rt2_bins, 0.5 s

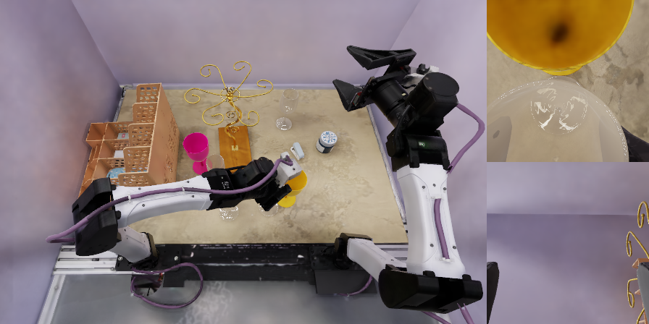R 350 -231 468, 94 34 0, 0 0 -100, 87. L 175 -83 155, 37 -65 -66, -87 -50 0, 55. Camera -112 11 859, 48 -1 -88, 0 -100 0

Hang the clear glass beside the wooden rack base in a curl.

0 128 128 128 128 128 128 0 126 135 177 122 135 131 137
